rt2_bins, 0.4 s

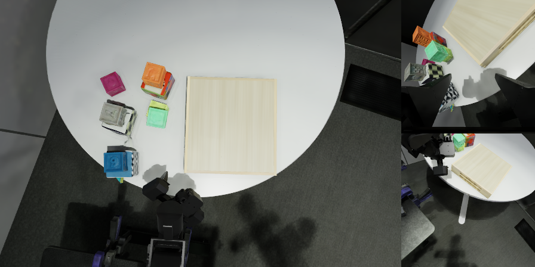R 341 95 100, 66 20 -73, -34 -78 -52, 86. Camera 416 48 942, 10 3 -99, 32 -95 0

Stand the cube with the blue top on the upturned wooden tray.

0 100 193 133 65 120 206 3
